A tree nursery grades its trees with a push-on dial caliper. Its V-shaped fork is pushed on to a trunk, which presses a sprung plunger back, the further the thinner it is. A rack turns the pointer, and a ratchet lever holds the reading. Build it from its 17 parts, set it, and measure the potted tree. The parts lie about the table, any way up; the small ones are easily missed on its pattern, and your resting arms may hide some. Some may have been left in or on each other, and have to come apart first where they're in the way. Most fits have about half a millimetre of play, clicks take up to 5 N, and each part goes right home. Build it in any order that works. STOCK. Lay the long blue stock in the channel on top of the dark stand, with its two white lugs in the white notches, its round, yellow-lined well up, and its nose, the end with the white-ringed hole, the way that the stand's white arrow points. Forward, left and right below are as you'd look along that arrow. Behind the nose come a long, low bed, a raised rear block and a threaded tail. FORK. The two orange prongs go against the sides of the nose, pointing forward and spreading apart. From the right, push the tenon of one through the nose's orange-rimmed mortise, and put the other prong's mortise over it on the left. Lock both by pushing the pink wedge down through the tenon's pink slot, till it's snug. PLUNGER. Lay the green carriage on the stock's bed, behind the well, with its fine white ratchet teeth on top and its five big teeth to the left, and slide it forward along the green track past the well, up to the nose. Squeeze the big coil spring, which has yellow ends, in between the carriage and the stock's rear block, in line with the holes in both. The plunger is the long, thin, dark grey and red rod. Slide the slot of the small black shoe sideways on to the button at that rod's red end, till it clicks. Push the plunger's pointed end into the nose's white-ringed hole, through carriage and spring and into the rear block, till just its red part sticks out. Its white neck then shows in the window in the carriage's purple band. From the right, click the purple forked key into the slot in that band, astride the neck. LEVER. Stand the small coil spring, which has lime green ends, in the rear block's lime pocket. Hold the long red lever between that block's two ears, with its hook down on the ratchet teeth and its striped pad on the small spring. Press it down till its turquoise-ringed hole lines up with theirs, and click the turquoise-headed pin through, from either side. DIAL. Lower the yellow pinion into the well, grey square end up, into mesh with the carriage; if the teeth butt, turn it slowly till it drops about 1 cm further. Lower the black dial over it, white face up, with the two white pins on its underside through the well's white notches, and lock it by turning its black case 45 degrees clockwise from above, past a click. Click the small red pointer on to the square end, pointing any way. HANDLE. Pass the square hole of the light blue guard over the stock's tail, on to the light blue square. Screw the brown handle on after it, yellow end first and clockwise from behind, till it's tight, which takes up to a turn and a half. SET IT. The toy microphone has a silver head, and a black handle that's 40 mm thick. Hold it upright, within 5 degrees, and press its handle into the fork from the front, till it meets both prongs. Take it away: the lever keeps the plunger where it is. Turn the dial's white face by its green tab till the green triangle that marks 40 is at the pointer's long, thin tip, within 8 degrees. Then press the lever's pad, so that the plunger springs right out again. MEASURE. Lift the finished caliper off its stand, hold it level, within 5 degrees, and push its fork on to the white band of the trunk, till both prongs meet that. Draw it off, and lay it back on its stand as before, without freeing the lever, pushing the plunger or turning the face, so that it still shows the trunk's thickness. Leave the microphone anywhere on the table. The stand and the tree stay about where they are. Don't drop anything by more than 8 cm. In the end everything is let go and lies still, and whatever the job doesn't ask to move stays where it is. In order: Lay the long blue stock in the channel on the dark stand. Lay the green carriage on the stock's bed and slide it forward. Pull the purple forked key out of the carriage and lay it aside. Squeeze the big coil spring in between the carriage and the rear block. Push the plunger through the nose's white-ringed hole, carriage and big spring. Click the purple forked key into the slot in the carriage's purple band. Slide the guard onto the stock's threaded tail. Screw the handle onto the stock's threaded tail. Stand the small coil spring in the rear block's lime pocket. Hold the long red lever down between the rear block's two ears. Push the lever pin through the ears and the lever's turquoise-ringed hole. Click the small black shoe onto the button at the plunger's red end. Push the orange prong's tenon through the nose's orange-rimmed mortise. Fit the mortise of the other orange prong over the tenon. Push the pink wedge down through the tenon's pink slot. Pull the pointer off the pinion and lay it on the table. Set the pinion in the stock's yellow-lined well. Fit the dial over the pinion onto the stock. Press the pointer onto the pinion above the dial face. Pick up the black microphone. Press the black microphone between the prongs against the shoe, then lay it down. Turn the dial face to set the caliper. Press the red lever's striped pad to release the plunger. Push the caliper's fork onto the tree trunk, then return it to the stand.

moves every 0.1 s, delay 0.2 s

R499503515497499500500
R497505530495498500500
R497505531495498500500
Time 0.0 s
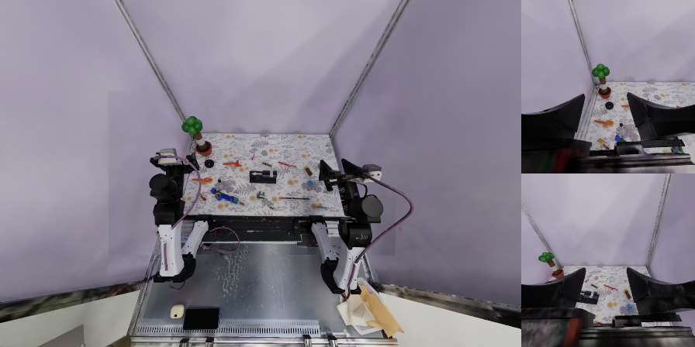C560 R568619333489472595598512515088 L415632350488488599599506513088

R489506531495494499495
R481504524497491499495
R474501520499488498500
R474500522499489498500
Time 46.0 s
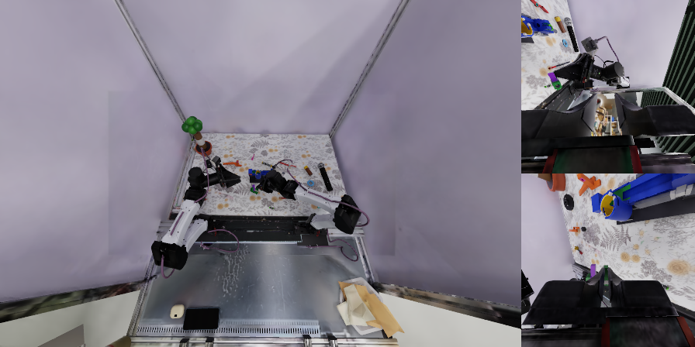C560 R495708346443563553571570492009 L474669339593503536505400494036

R476436494507492540493
R478435493508492541493
R482436493508492540493
R485438492508492540493
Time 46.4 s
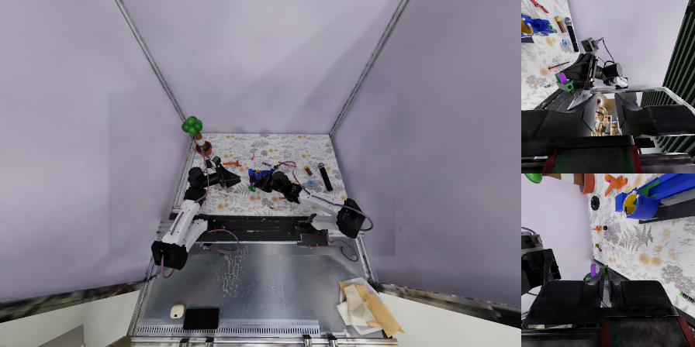C560 R491701346428545553551586496009 L474669339593503536505400495036

R486437491508492536493
R486436490508492532493
R487440489507492527493
R489449489506492522493
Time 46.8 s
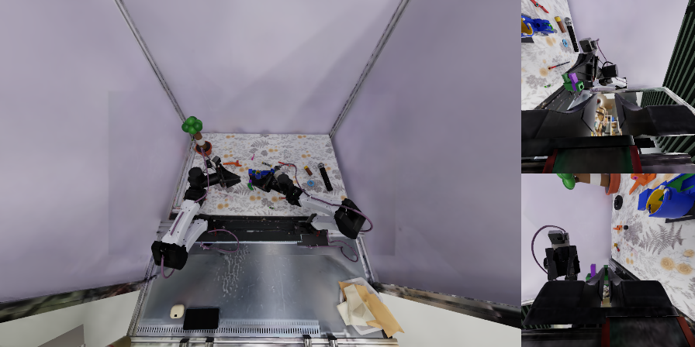C560 R489694346419523553527596499009 L474669339593503536505400495036

R491459488505493518493
R492464487504493516493
R493470488504493513493
R492472487503493514493
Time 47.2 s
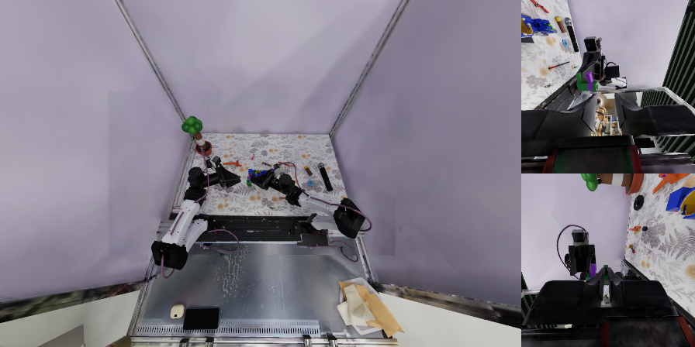C560 R487685346416509553512599503009 L474669339593503536505400495036

R490474486503492516493
R488475485503491518493
R490475485503491516493
R493472485504492513493
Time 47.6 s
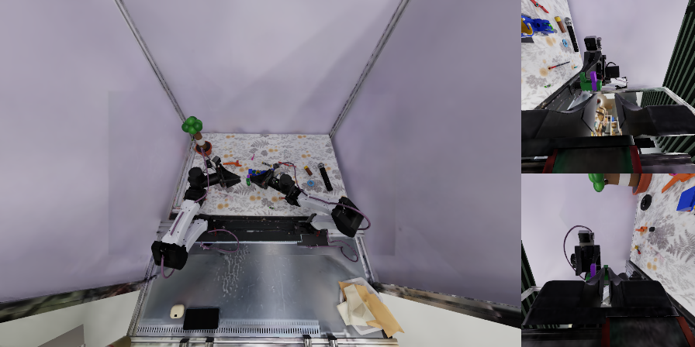C560 R485683347415503553506600503009 L474669339593503536505400495036

R496469484505492512493
R496471484505493510493
R496473484505493509493
R496476484504493508493
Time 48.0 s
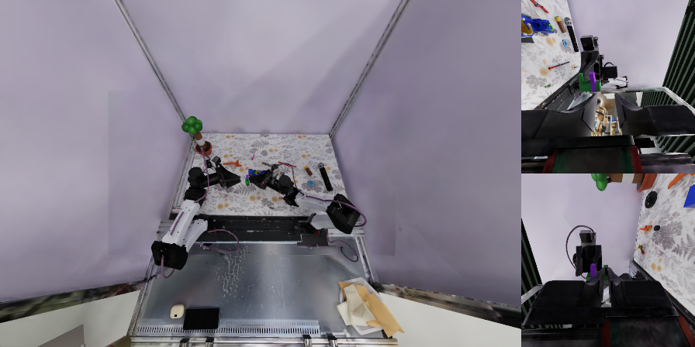C560 R484683347415500552501600503009 L474669339593503536505400495036

R497477486504494508493
R499481491503495506493
R500485495503497505493
R501491498502499503493
